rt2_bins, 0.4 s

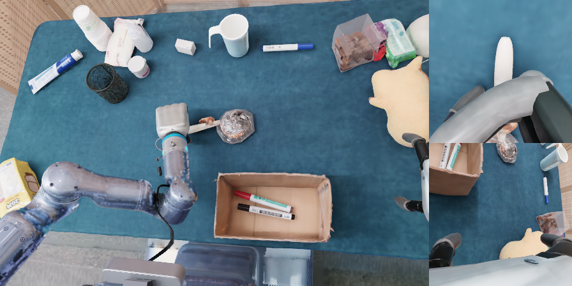R 309 -406 224, 41 48 -77, 88 1 48, 103, tips -19 69 137, -29 163 141, -34 76 91, -46 75 79, -60 76 58. L 430 76 20, 4 -17 -98, 96 28 0, 39, tips 3 93 119, 20 133 139, 25 79 87, 42 76 78, 55 79 64. Camera 161 -191 859, 27 21 -94, 11 -98 -18

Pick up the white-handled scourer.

0 128 128 128 128 128 128 0 128 128 128 128 128 128 128 128 128 128 128 128 128 128 128 128 128 122 128 127 128 165 128 128 128 128 128 128 128 128 128 128 128 128 128 128 128
